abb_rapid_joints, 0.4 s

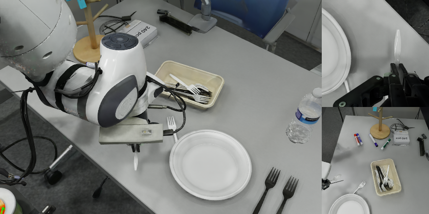R joints -1 11 6 -145 -8 158 -28, 460 47 98, 2 -3 -100, -65 76 -3, 8. Camera 107 -338 841, 50 43 -75, 65 -76 0
MoveAbsJ [-0.7,11.3,6.1,-145.4,-7.8,157.8,-28.0], vmax, fine, tool0;
g_MoveTo 8.1;

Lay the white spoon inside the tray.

MoveAbsJ [-1.6,17.5,8.1,-133.3,-8.2,152.2,-39.5], vmax, fine, tool0;
g_MoveTo 0.0;
